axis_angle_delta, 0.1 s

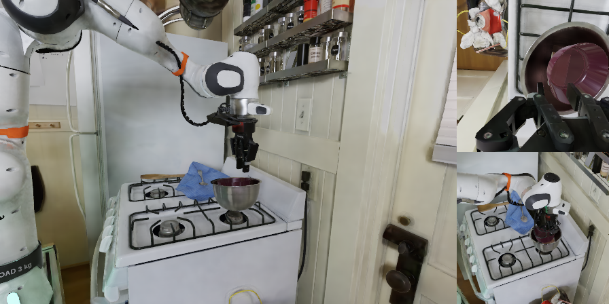R 583 -126 179, 5 3 -100, 22 98 3, 36. Camera 76 -655 358, 63 75 -18, 77 -64 3

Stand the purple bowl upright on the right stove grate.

position: 0.0 -0.1 -0.7; gripper: 3.6
